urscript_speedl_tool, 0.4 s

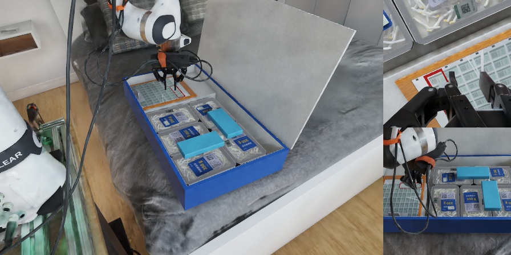R -146 532 884, -13 99 2, -99 -13 -2, 36. Camera 682, -7 65 76, 99 11 0

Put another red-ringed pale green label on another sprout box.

speedl(in_tool([-0.098, -0.032, 0.040, -0.01, 0.00, -0.67]), a=5)
rq_move(151)
